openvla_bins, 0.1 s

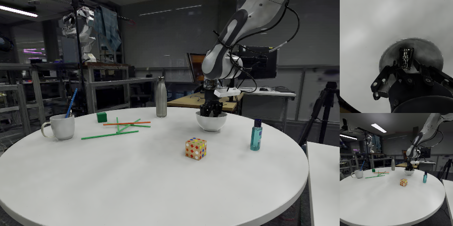R 204 46 901, 0 97 23, -84 13 -53, 57. Camera 285, 0 -97 -23

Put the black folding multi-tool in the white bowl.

128 126 128 128 128 128 165
